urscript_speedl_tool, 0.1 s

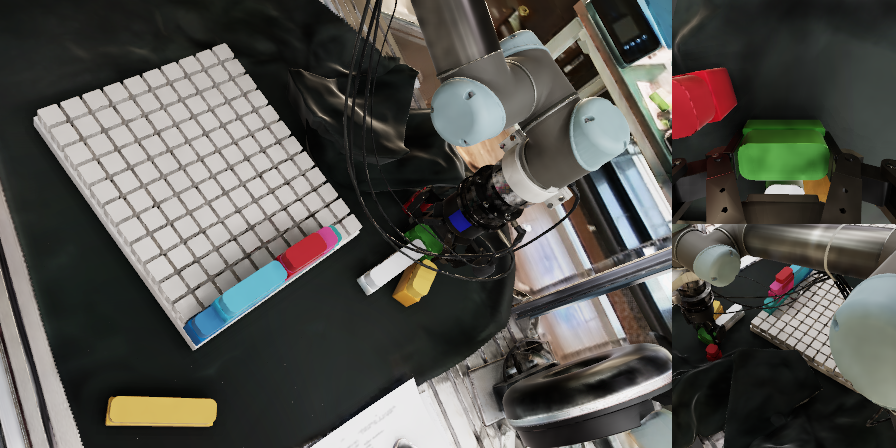R 502 752 373, 0 100 0, 68 0 -73, 63. Camera 768, 37 83 42, 91 -41 0

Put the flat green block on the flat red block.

speedl(in_tool([0.002, -0.002, -0.082, 0.00, 0.00, 0.00]), a=5)
rq_move(186)
